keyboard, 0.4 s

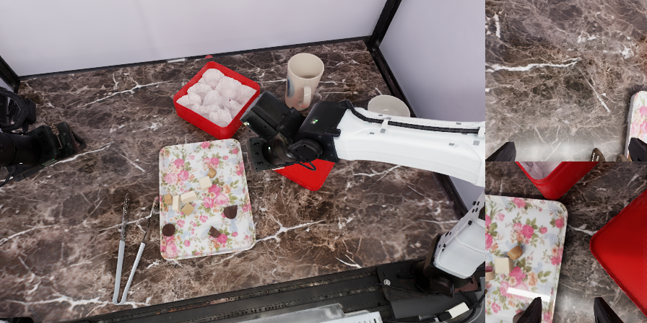R 40 601 346, -29 88 37, 94 18 29, 45. L -387 575 336, 13 88 46, 91 -29 29, 95. Camera 716, 0 88 48, 100 0 0

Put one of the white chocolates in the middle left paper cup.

R> a76 f28 s22 k3 q4 l7 x1
